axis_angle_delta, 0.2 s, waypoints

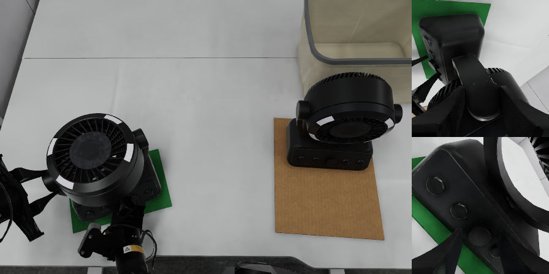R 226 214 45, 82 33 -46, 57 -48 67, 42. L 233 335 182, 60 -36 -71, 78 47 41, 39. Camera 0 3 854, 45 2 -89, 2 -100 -2

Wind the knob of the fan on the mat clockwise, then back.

right position: -0.1 0.2 0.0; rotation: 0.10 0.10 0.99 0.5; gripper: 4.1
left position: 0.0 0.0 0.0; gripper: 2.0
